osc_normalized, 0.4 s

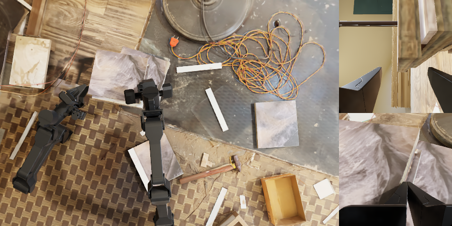R 414 123 235, 44 62 -64, 74 -66 -12, 0. L 245 302 229, 99 -11 2, 2 0 -100, 54. Camera 320 -73 1537, 4 3 -100, 63 -78 0

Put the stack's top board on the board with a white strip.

[-0.053, 0.107, 0.000, 0.000, 0.000, 0.000, 1.00, 0.007, -0.054, -0.006, 0.000, 0.000, -0.058, -0.27]
